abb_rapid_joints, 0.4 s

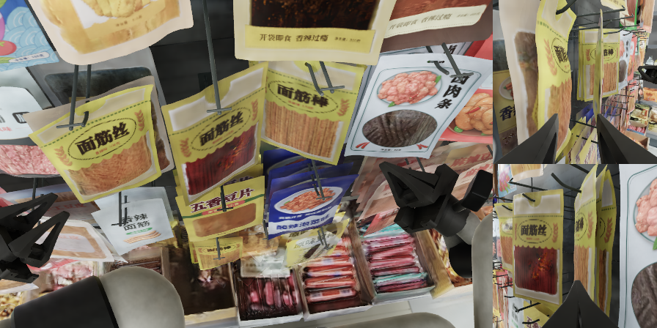R joints -27 87 -84 -115 29 -79 4, 283 -178 1123, 63 69 35, 74 -68 0, 0. L joints -28 103 -79 -110 108 -71 -89, 294 305 1141, 48 -85 21, -87 -49 0, 32. Camera 19 85 1689, 48 -9 -87, -18 -98 0
T_ROB_R: MoveAbsJ [-27.5,86.9,-84.1,-115.5,29.0,-79.1,3.9], vmax, fine, tool0;
T_ROB_R: g_MoveTo 0.0;
T_ROB_L: MoveAbsJ [-27.6,103.4,-79.0,-110.0,107.9,-71.2,-88.6], vmax, fine, tool0;
T_ROB_L: g_MoveTo 32.4;

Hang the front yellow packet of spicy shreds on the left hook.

T_ROB_R: MoveAbsJ [-27.9,87.0,-84.3,-115.6,30.2,-79.1,2.6], vmax, fine, tool0;
T_ROB_L: MoveAbsJ [-28.4,102.7,-75.8,-108.0,106.4,-67.1,-86.7], vmax, fine, tool0;
T_ROB_L: g_MoveTo 34.3;
